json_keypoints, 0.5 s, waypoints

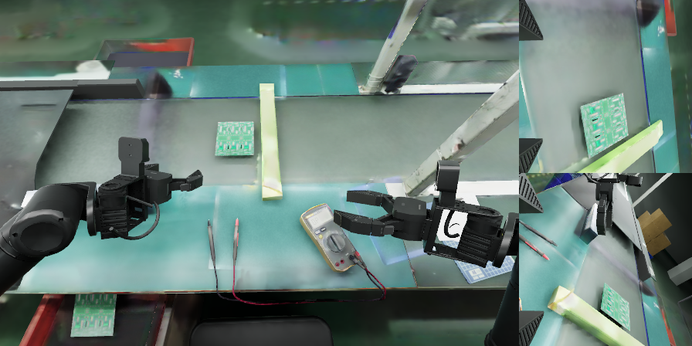R 374 -167 195, 38 84 -38, 64 -54 -55, 108. L 503 215 137, 69 -14 -71, -19 -98 1, 107. Camera 158 4 717, 50 -1 -87, -2 -100 0
{"right": {"points": [328.3, -268.5, 240.7, 332.8, -133.0, 229.9, 414.5, -201.6, 159.5]}, "left": {"points": [419.4, 231.4, 221.6, 490.3, 152.2, 137.2, 514.7, 276.9, 136.2]}}

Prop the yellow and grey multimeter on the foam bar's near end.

{"right": {"points": [315.9, -238.7, 245.3, 313.0, -133.2, 159.6, 376.3, -238.2, 123.5]}, "left": {"points": [418.6, 234.7, 221.9, 489.6, 155.3, 137.5, 513.9, 280.8, 136.7]}}
